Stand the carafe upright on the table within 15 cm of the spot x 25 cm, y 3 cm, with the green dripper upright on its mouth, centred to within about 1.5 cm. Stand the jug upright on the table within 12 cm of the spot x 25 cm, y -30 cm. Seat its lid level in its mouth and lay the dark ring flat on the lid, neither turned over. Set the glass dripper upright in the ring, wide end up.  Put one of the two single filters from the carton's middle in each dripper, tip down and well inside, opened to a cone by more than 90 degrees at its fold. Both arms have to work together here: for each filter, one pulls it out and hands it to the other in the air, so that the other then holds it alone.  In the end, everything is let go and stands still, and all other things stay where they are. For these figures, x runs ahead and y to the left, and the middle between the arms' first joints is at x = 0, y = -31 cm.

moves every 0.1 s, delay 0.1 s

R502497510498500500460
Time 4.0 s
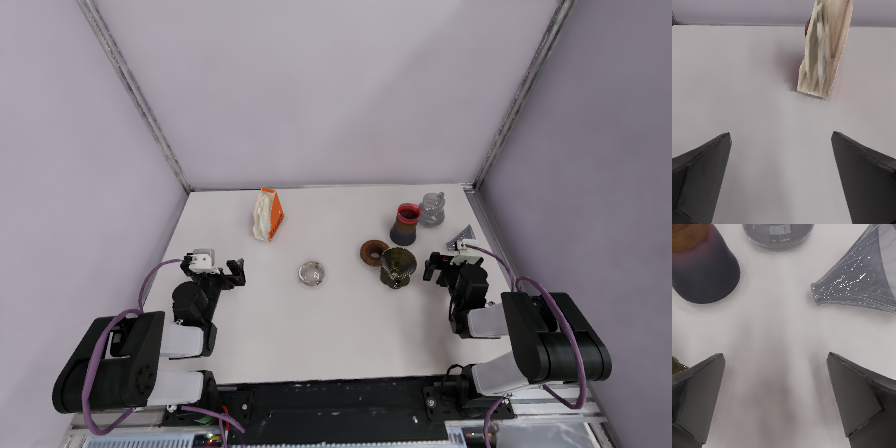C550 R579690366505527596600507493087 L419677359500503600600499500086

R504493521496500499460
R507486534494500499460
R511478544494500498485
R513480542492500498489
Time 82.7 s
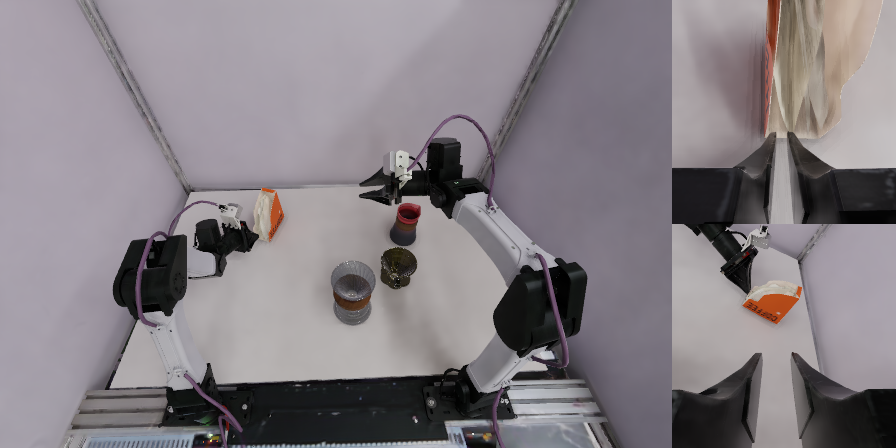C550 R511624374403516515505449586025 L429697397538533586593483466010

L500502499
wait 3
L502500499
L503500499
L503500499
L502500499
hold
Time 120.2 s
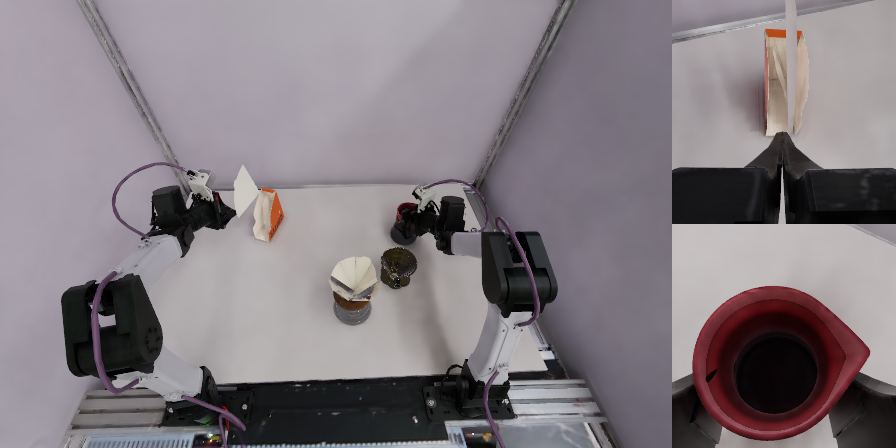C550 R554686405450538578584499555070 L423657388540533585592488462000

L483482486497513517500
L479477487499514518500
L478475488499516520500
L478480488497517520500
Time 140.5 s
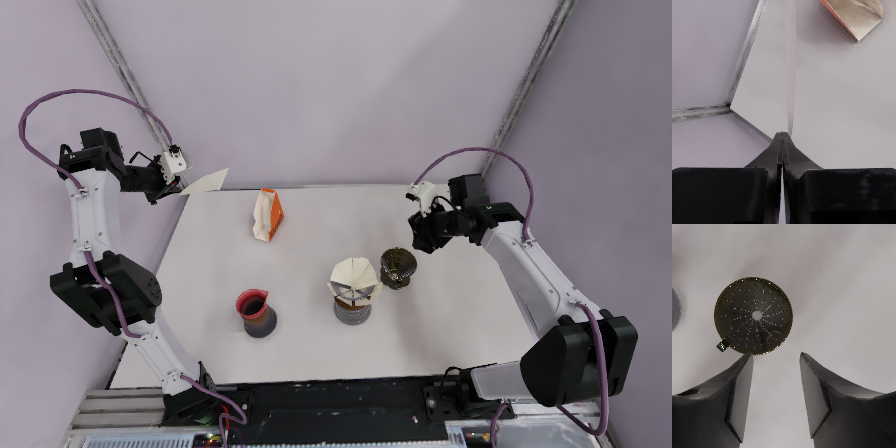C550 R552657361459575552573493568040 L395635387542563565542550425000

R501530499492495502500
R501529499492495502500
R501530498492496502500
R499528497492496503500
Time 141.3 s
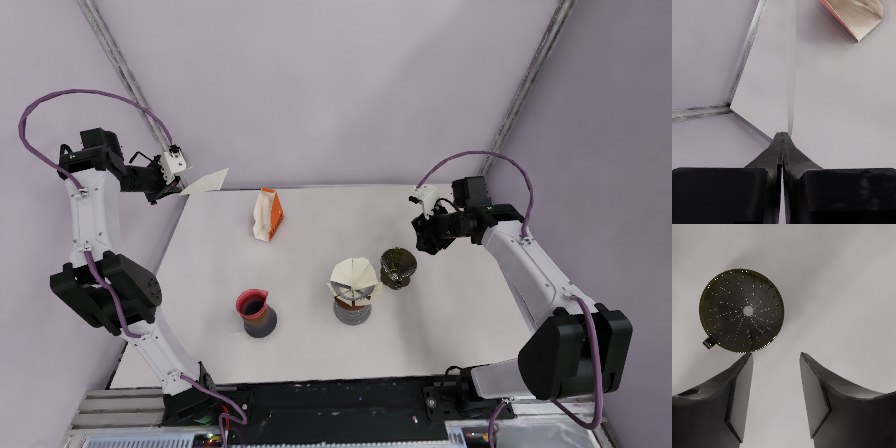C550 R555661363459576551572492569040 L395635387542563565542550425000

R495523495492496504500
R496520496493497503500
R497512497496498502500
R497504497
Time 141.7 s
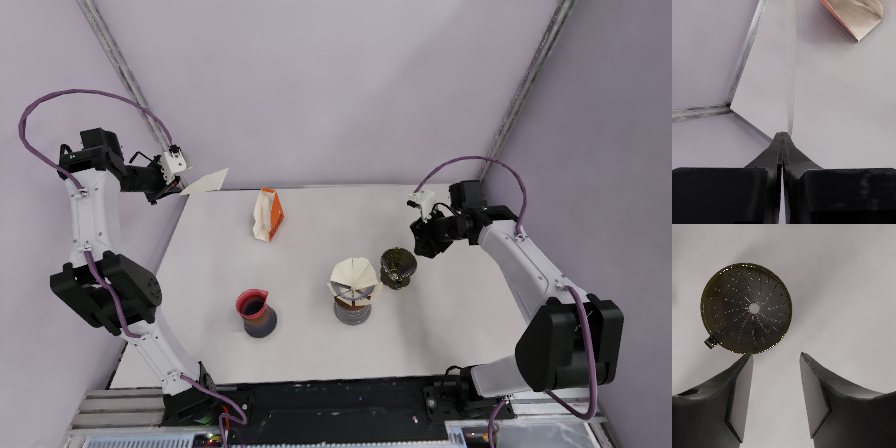C550 R554666362457578546571498571040 L395635387542563565542550425000

R498499499
R499498500
R500497500
R500497500
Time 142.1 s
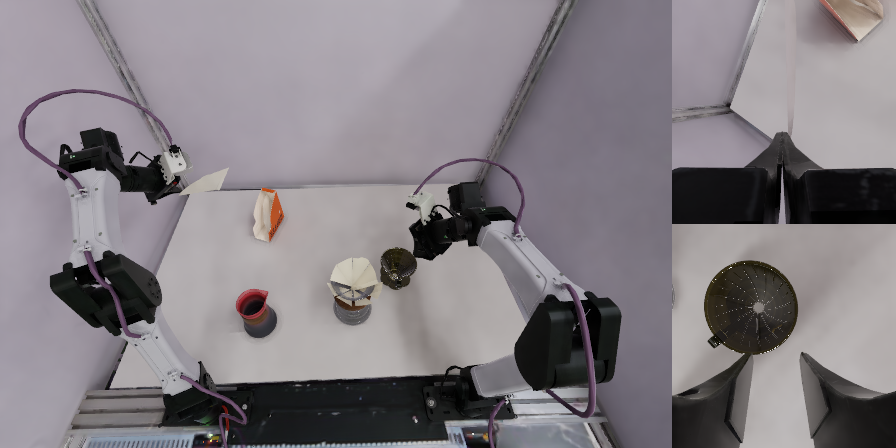C550 R553667361456578544570499571040 L395635387542563565542550425000

R500498500
R500498500
R500498500
R500498500
R501498500
R501498500
R502503501498506503500
R502507502496512507500
R503512502494518510500
R504515503492522513500
R504514504492523514500
R503512506493524515500
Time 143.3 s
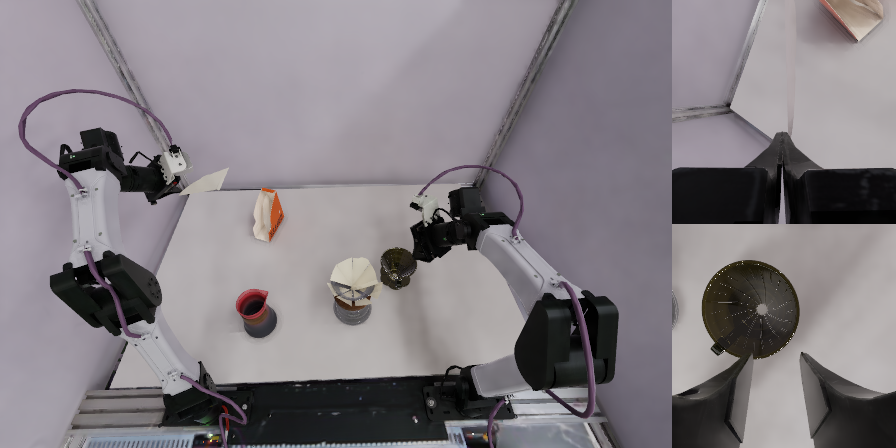C550 R554671361456577546579508561040 L395635387542563565542550425000

R502513506493524515500
R501513506492524515500
R501513507492525515500
R502513508493525515500
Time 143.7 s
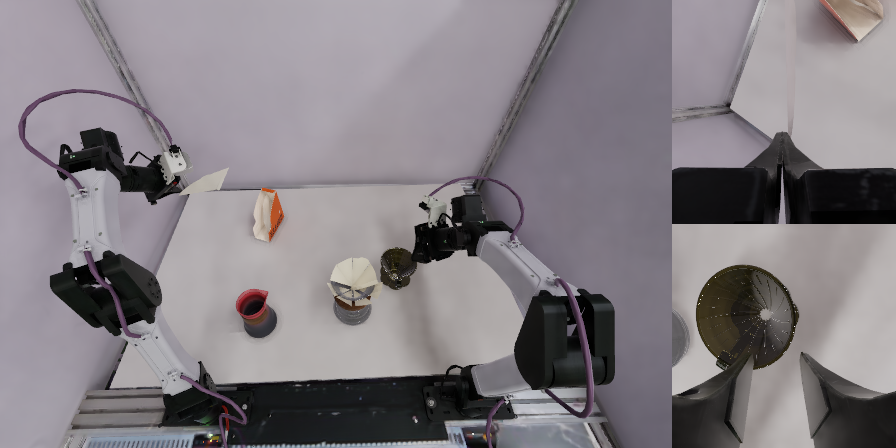C550 R555676362457576549588522542040 L395635387542563565542550425000

R501519508492525515500
R501523509492525515500
R498523511493521512500
R498523512495516508500
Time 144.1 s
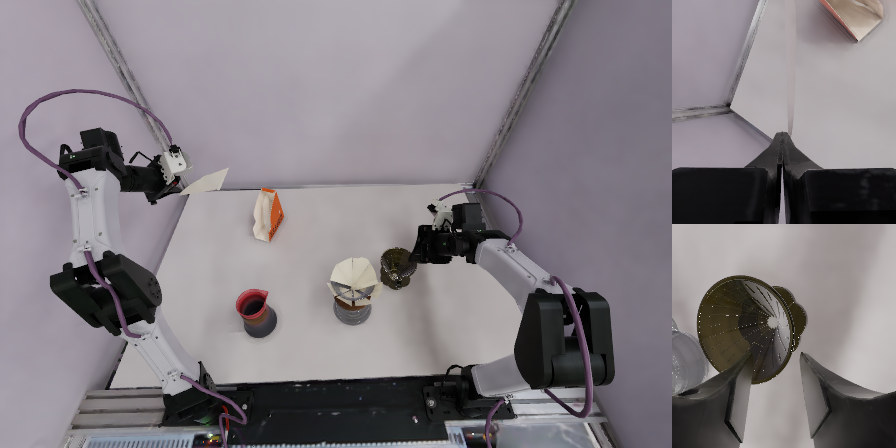C550 R555681362458574552591536521040 L395635387542563565542550425000

R498523512496512505500
R498519509497509503500
R498517508498507502500
R497515507498505501500
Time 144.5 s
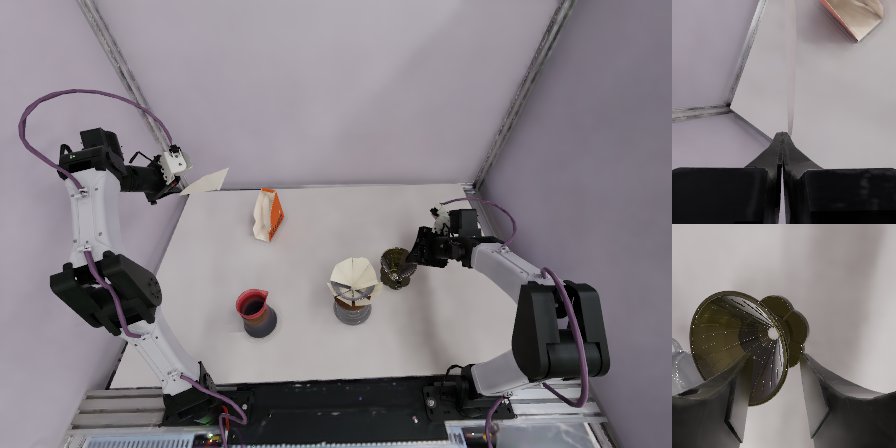C550 R554685364459573555590542510040 L395635387542563565542550425000

R497516506498503500500
R497518504498503499500
R497518503498502499500
R498517503498502499500
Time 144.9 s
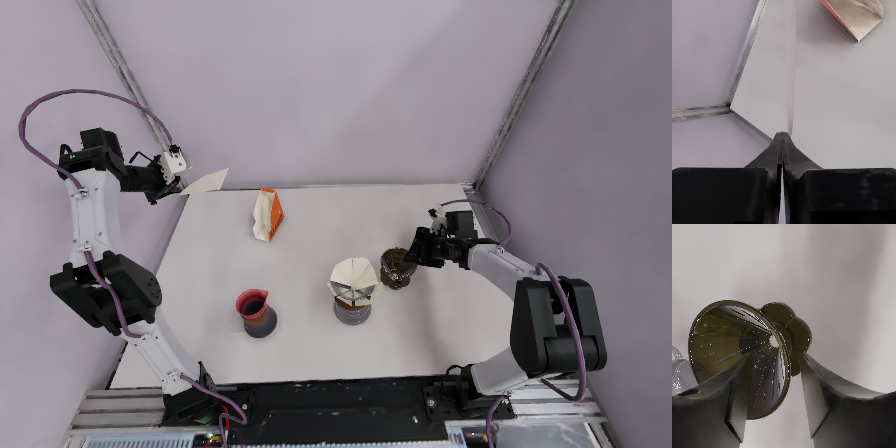C550 R553687366459572556590543509040 L395635387542563565542550425000

R499513503498502499500
R500511503498503499500
R500510501497503499500
R501510501497502499500
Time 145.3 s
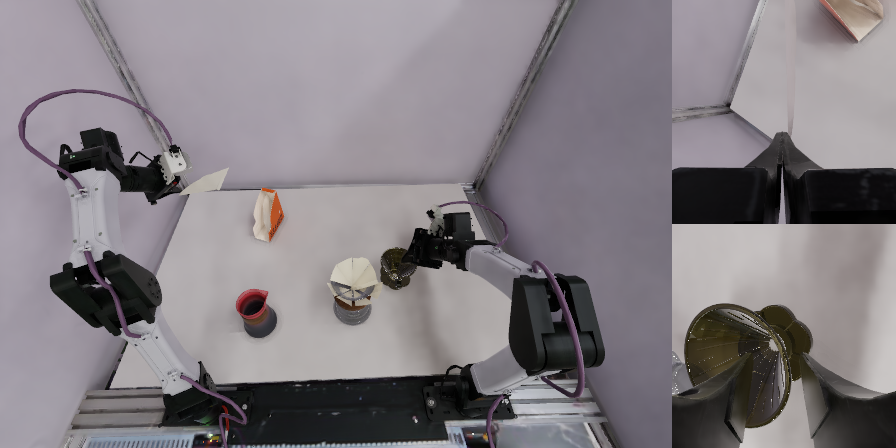C550 R552688366459572556590543509040 L395635387542563565542550425000

R501510500497502499500
R501510500497502499500
R501509500497502499500
R501506500
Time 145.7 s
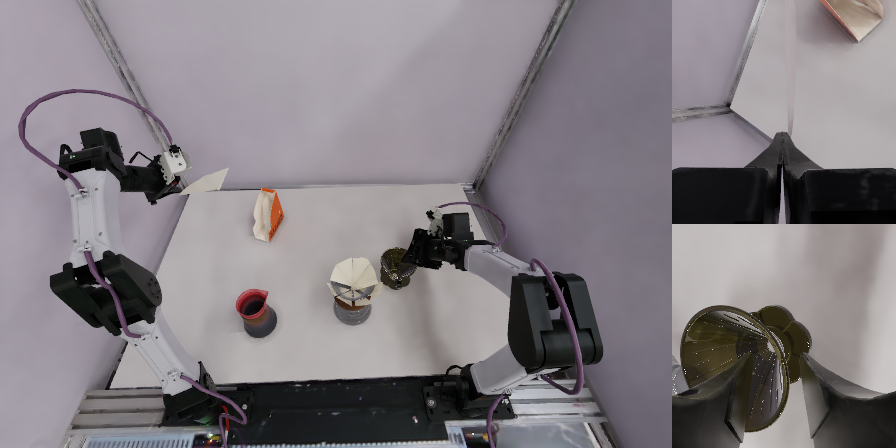C550 R552690366460573555590543508040 L395635387542563565542550425000

R501503500
hold
hold
hold
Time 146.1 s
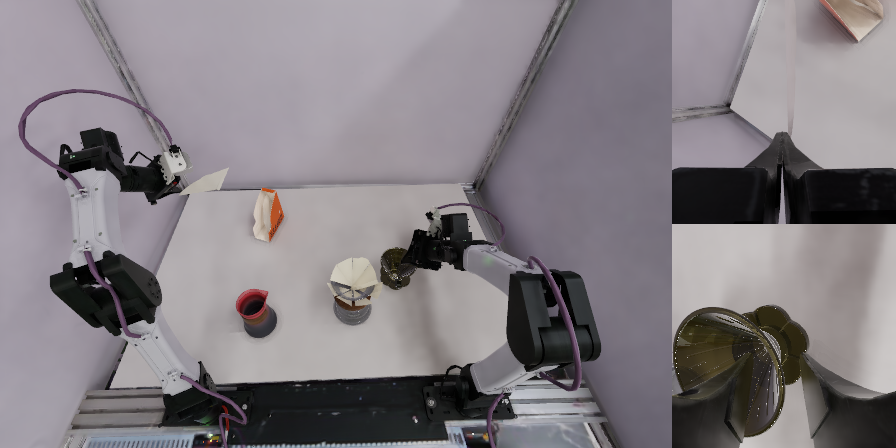C550 R553691366461574555590543506040 L395635387542563565542550425000

R500500500500500500460
R500500500500500500460
R500500500500500500473
R500500500500500500495
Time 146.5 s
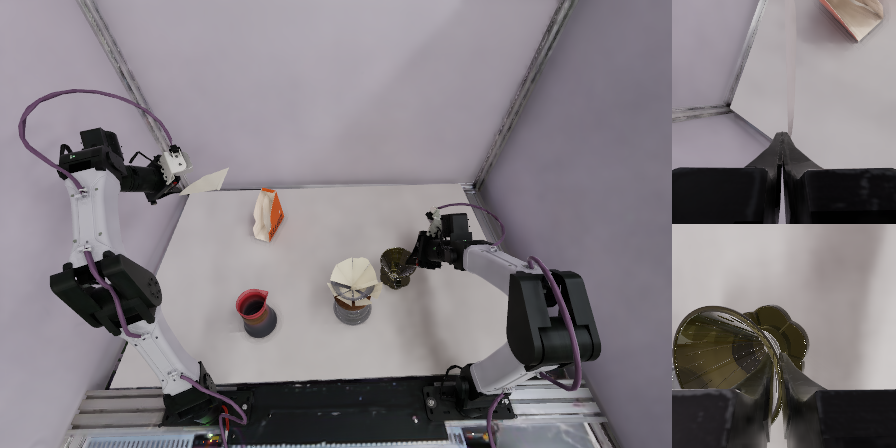C550 R553691366461574555590543506006 L395635387542563565542550425000

R500500499500500500495
R500500500500500500495
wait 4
R500488499
R500477499
R497458501
R494440503
R480425513503499500495
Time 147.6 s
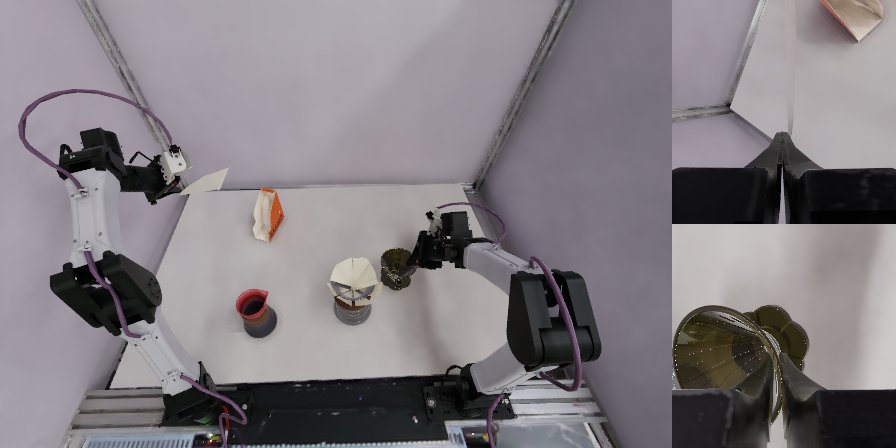C550 R553689366462576552591542505006 L395635387542563565542550425000

R469421519504499501495
R459428520
R456437520
R457447520496503501495
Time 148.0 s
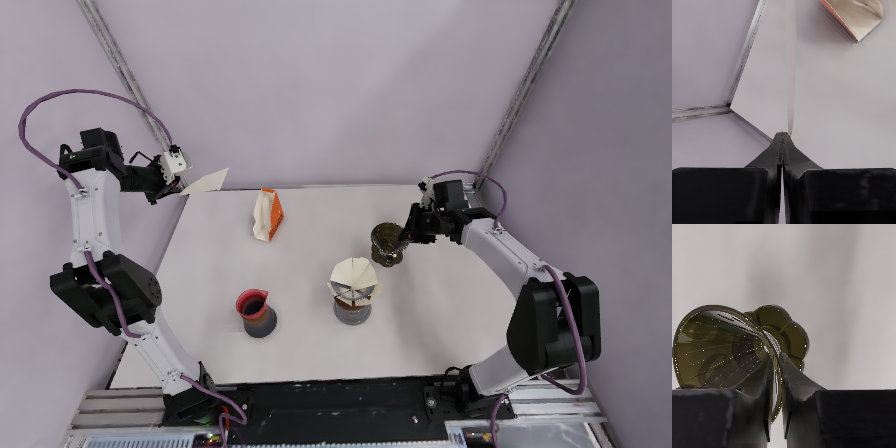C550 R542666373460572557590542511006 L395635387542563565542550425000

R458451520495503500495
R455451512496504500495
R451450506497503500495
R454460494497503500495
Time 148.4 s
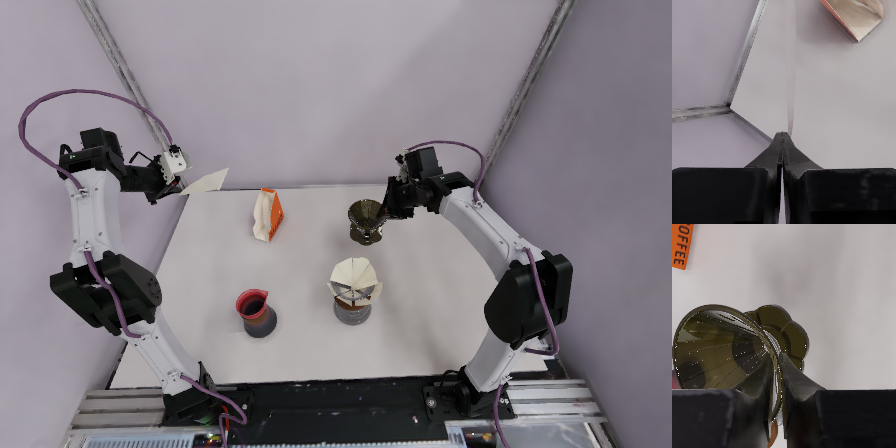C550 R526651381459573555590542511006 L395635387542563565542550425000

R459470487497503500495
R465479482496504500495
R479485487497505500495
R478484486499504500495
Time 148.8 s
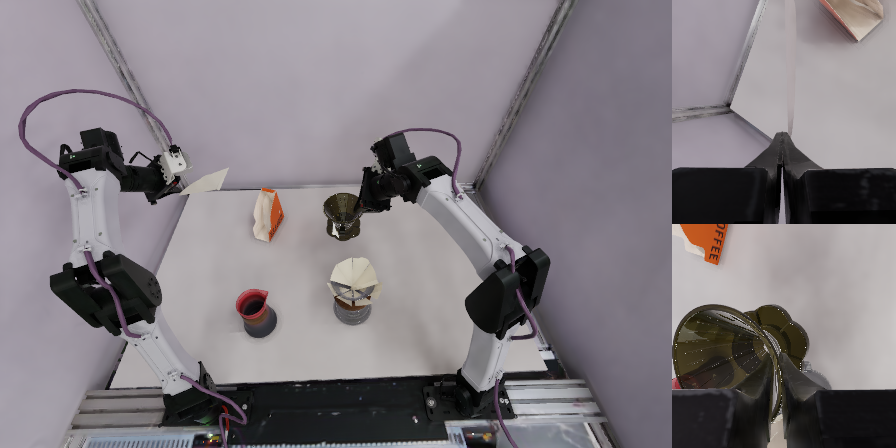C550 R510644377458574553590542512006 L395635387542563565542550425000

R476485483500504501495
R469483479501503501495
R474483484501503502495
R473483483502503502495
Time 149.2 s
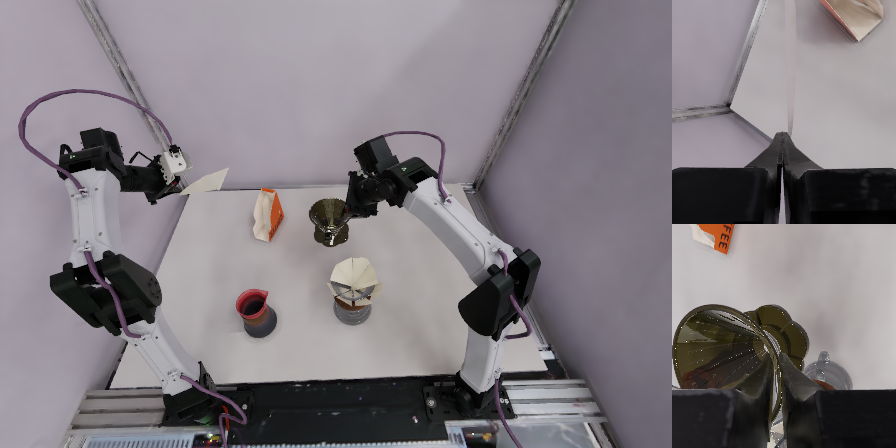C550 R501643370459575552590542510006 L395635387542563565542550425000

R475484483502504502495
R471485480502504501495
R475485484502503501495
R474485483502503502495
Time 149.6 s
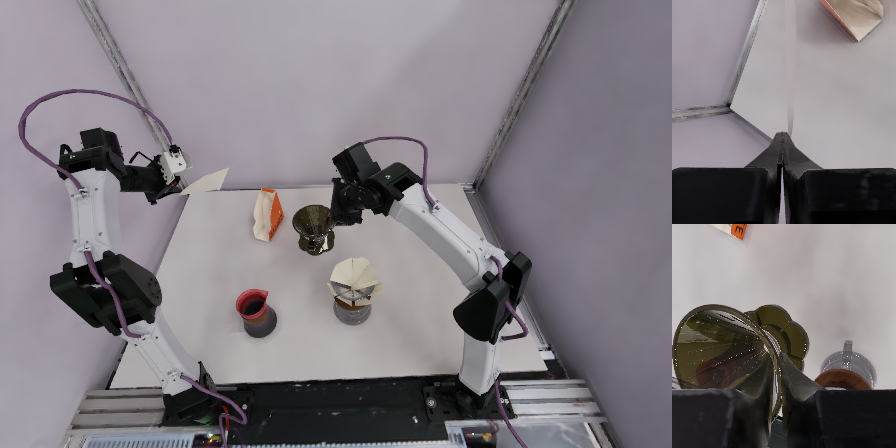C550 R492641363459576551590542511006 L395635387542563565542550425000

R476487483502504502495
R473488479502504501495
R477487484502504502495
R475489481502503502495
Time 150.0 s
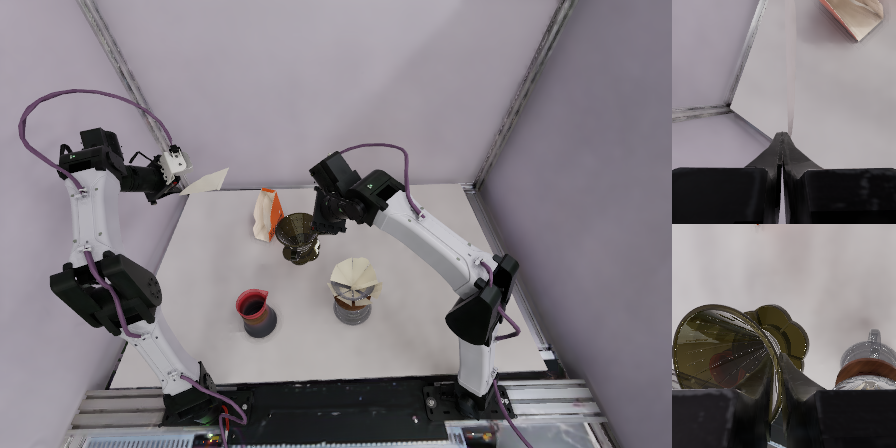C550 R483641356459576551590541511005 L395635387542563565542550425000

R478492481502504502495
R475494478502505502495
R480492483503504502495
R478495480502503502495
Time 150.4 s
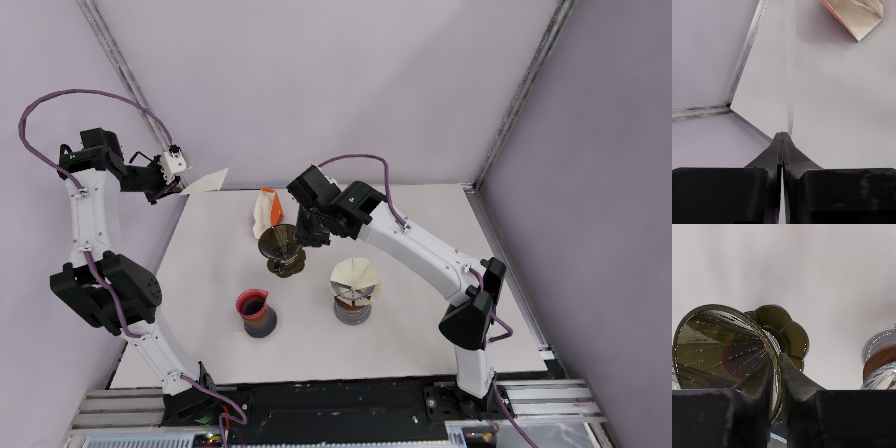C550 R474643348459576551590541511005 L395635387542563565542550425000

R479497481503504502495
R476499478503505502495
R481498484503504502495
R481502483502504502495
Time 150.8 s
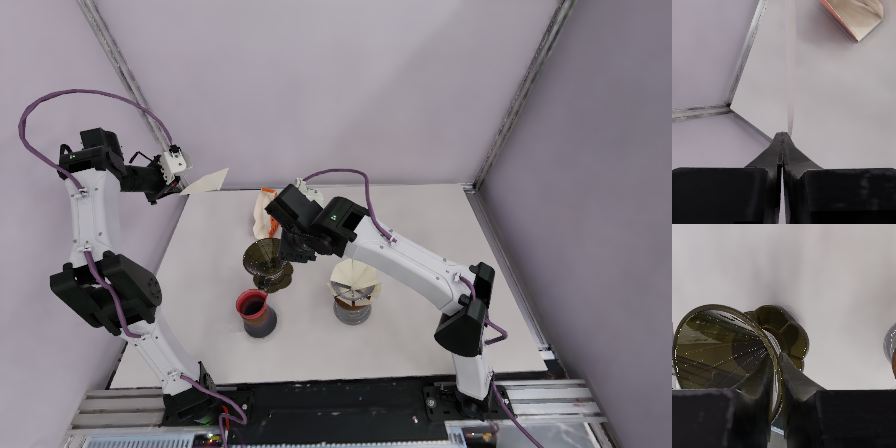C550 R467645339459576550591541512005 L395635387542563565542550425000

R484503487502504503495
R485504489503505503495
R486506489503505502495
R487503490503504502495
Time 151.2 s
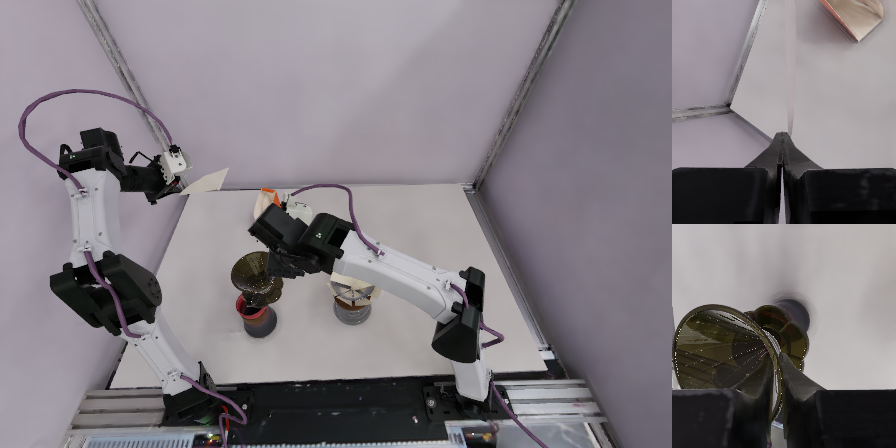C550 R462648332459576550591541511005 L395635387542563565542550425000

R490501494503504503495
R493501498503504502495
R495501500503504502495
R495497500503503502495
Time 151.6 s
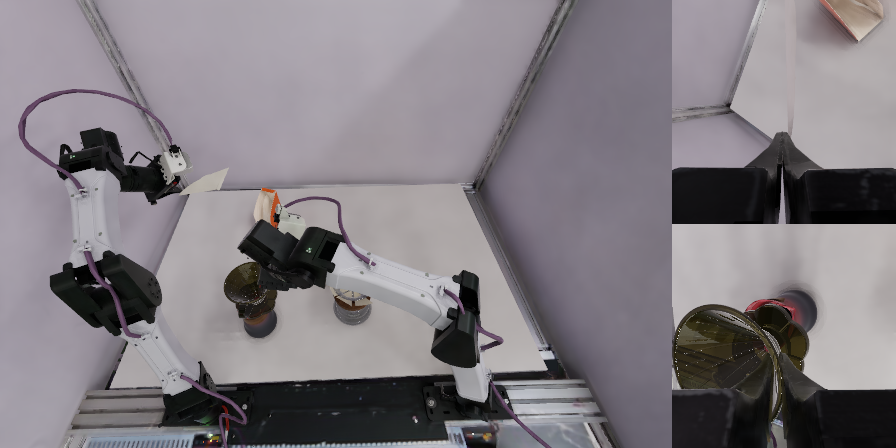C550 R459651328459576550591541511005 L395635387542563565542550425000

R494498499503503502495
R495498499503503502495
R495500499502503501495
R497500501502503501495
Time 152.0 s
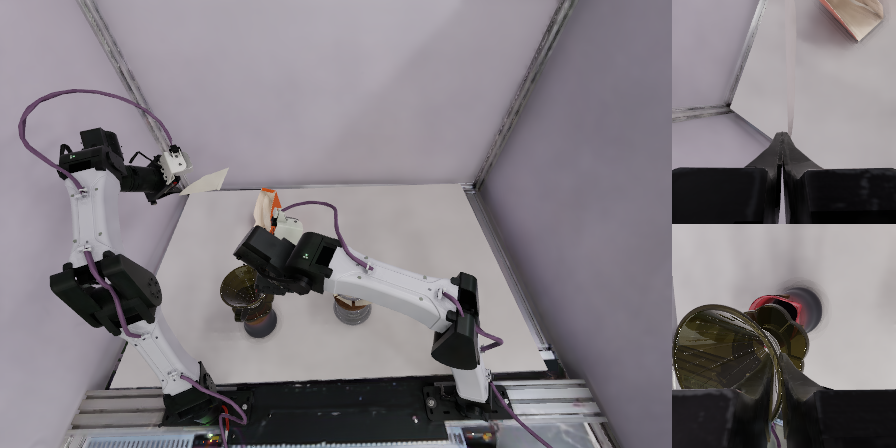C550 R457651326459575551590542511005 L395635387542563565542550425000

R498498503502503501495
R499495505503503501495
R500495505503502501495
R500495505503502501495
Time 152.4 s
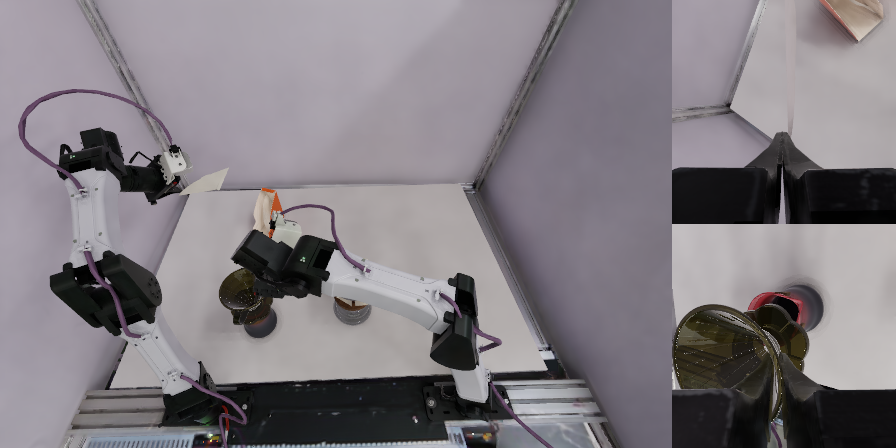C550 R457652325459576551590542511005 L395635387542563565542550425000

R500495505503502501495
R500495504502502501495
R500496503
R500496502
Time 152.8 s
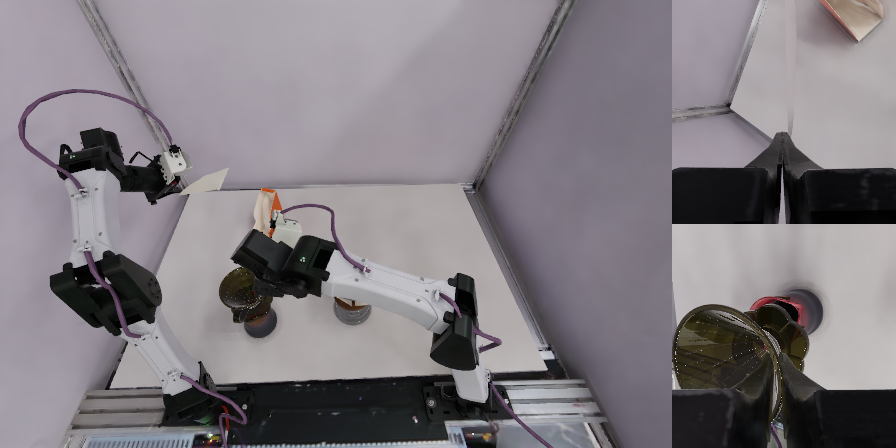C550 R457652326460575553590542510005 L395635387542563565542550425000

R499497501
R499497500
R499497500
R499497500
R499497500
R499497500
R499497500
R499497500
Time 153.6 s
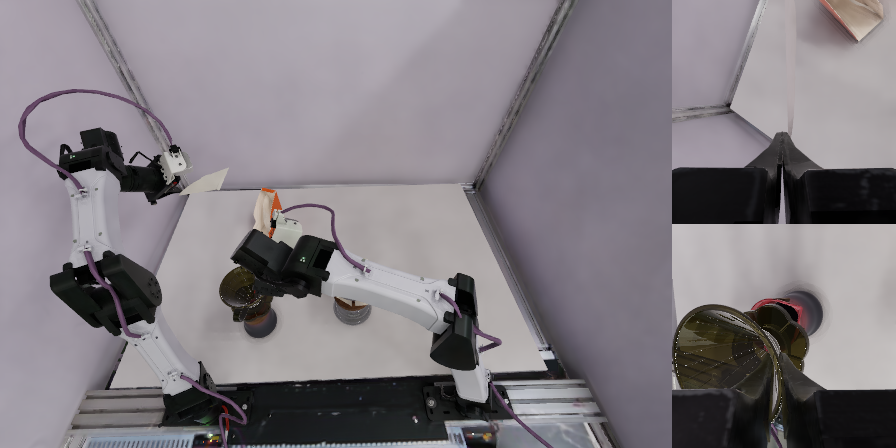C550 R457651326460574553590542510005 L395635387542563565542550425000

hold
hold
R501502499
R501502499
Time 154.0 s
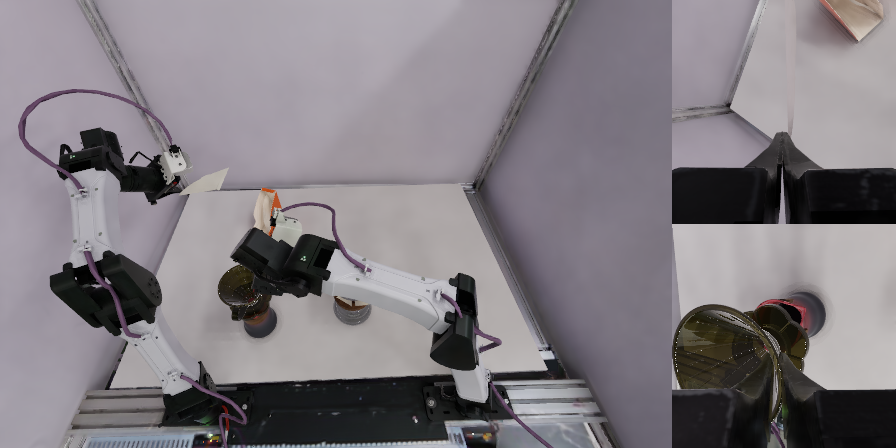C550 R457650326459574554590543510005 L395635387542563565542550425000

R501502499
R501502499
R495504505501500499495
R490505509
R489505510
R493508509
R498509506502500498495
R499508505
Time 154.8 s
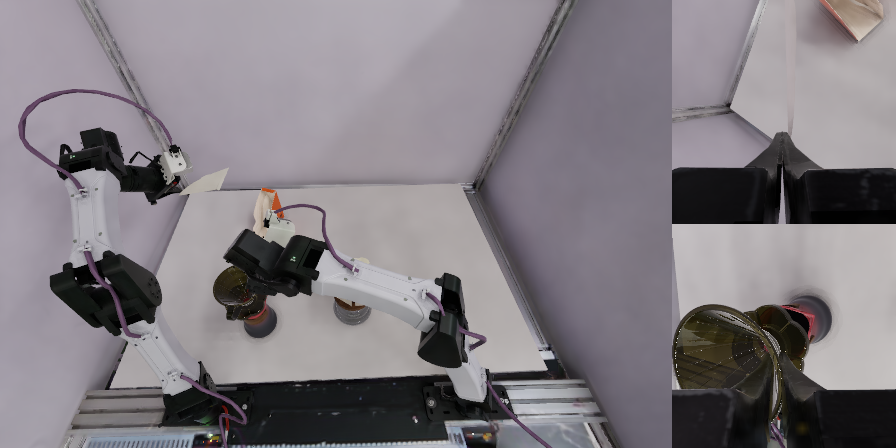C550 R453653328459574554590542510005 L395635387542563565542550425000

R499509505
R500512506
R502516505
R502516504
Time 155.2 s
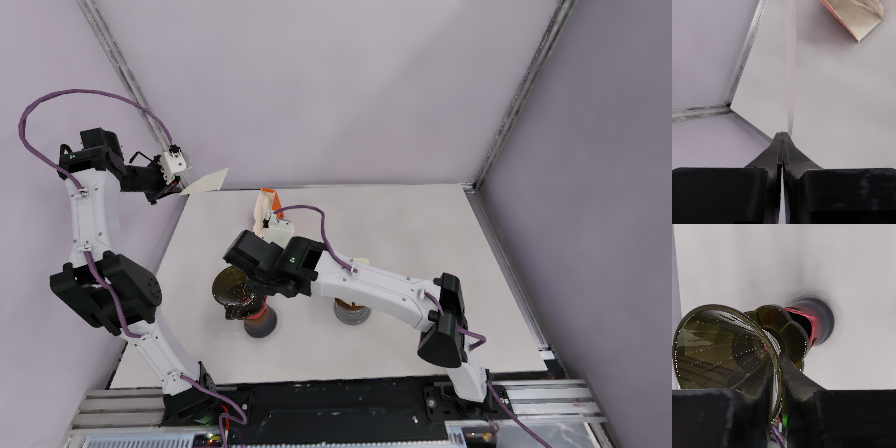C550 R452654328459573554590543510005 L395635387542563565542550425000

R502515504
R502508504
R502504504
R502501504
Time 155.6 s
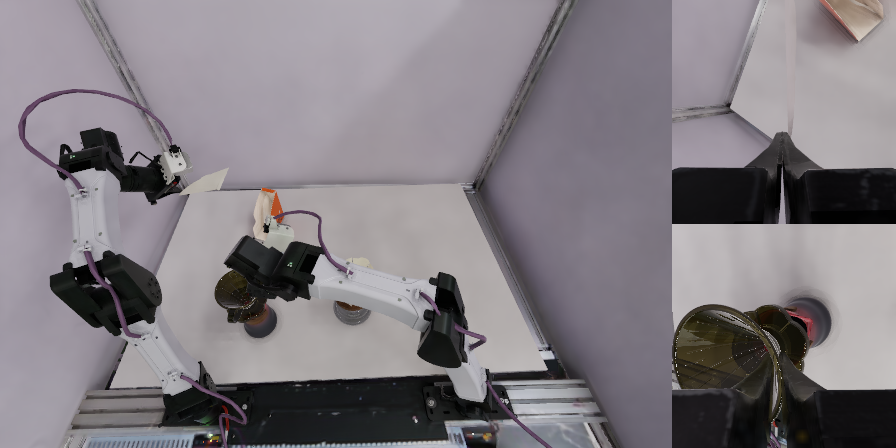C550 R452658328460574554590542510005 L395635387542563565542550425000

R504502503
R504502503
R504502503
R505501502
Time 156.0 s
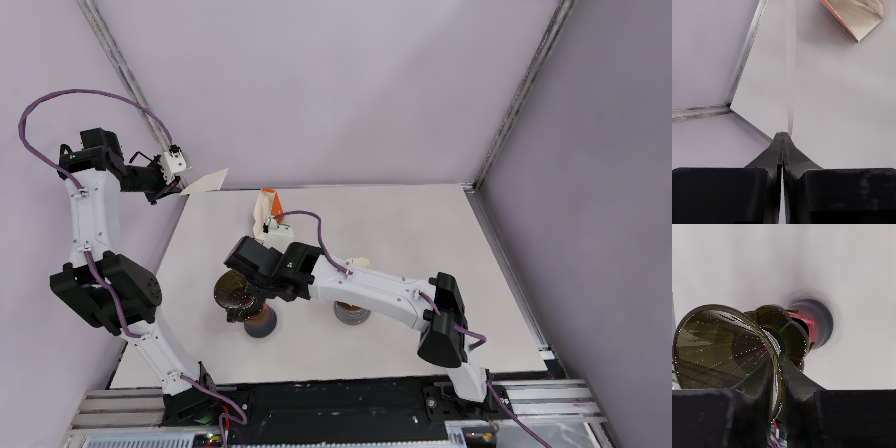C550 R451658328459573554590543510005 L395635387542563565542550425000

R506501502
R507501501
R507501500
R506501500
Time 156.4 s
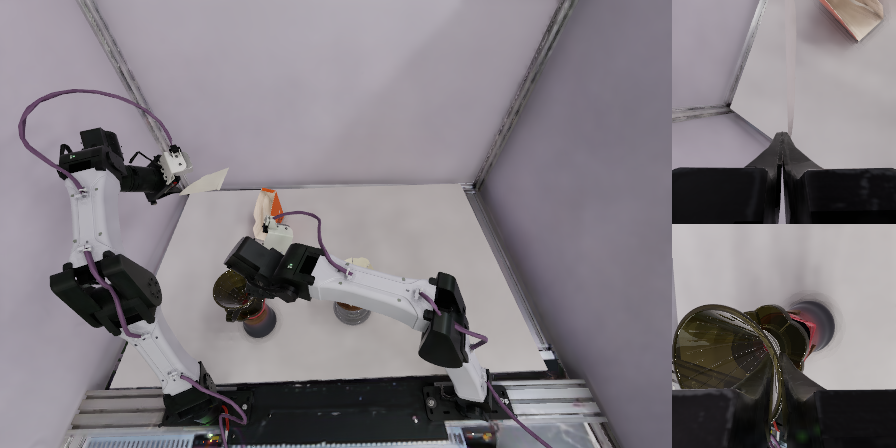C550 R451658329458572555589543511005 L395635387542563565542550425000

R506501500
R506501500
R505501500500500498521
R504501500499500498521
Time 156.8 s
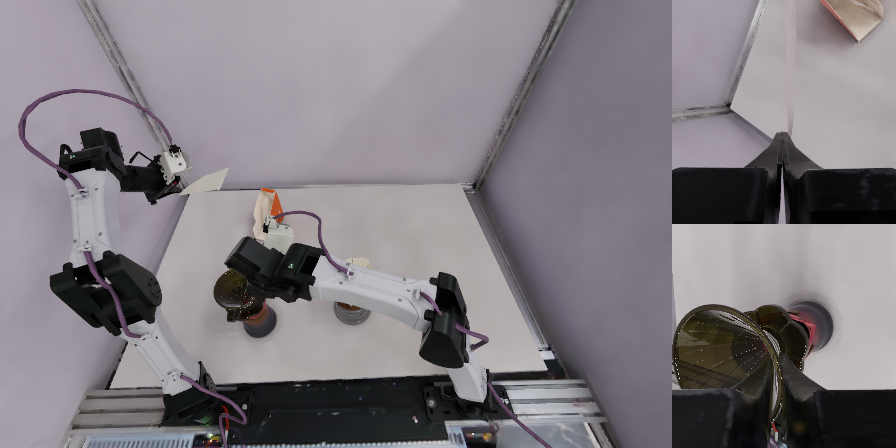C550 R451658329459573555590543511006 L395635387542563565542550425000

R502501500499500499519
R497497500
R494495500500500504500
R493494500500500504500
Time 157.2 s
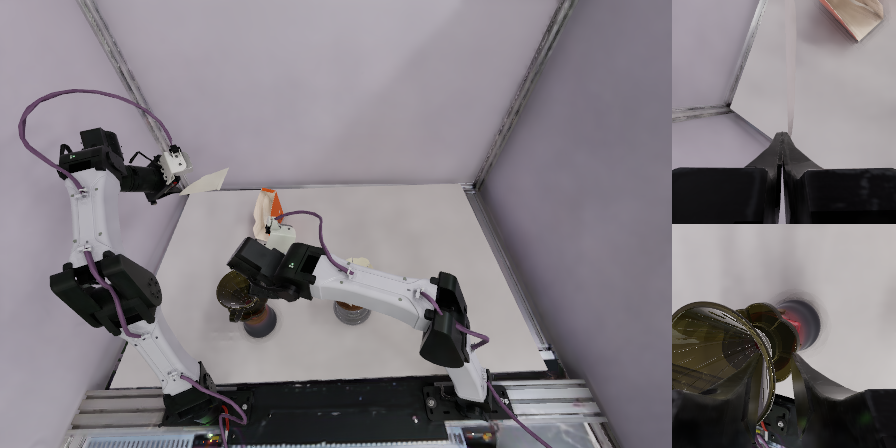C550 R454660329462575555592538511025 L395635387542563565542550425000

R493495500500500504500
R494495500500500504500
R494495500500500504500
R495496500500500503500
R497497499
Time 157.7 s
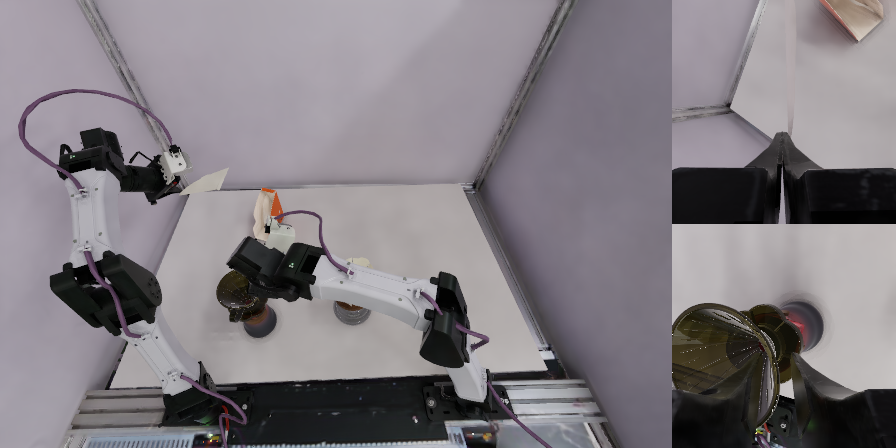C550 R453659329461574555591540511025 L395635387542563565542550425000

R498498498
R499499498
R499499498
R499499498
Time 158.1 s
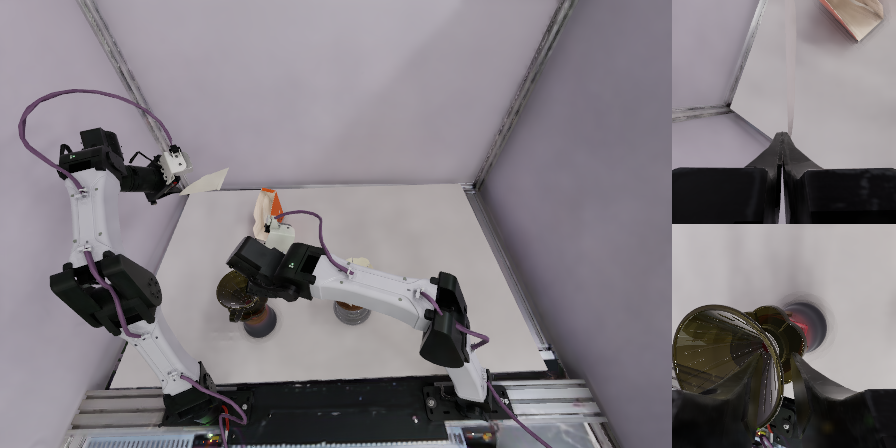C550 R453659329460573555591541511025 L395635387542563565542550425000

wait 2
R505489497
R510480495
R518469498500496500500
R525461501500492500500
R527469512501485499500 L515500502500504500500
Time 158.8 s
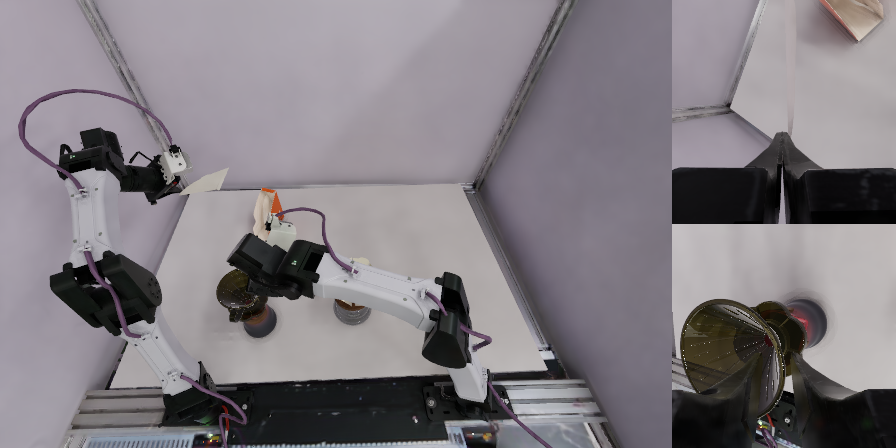C550 R454654328459573554590542511025 L395635387542563565542550425000

R527481523502480497500 L530500505500508500500
R519496520502482496500 L528500504500507500500
R513507517502480495500 L538500505500510500500
R509513512503478495500 L540500504500510500500
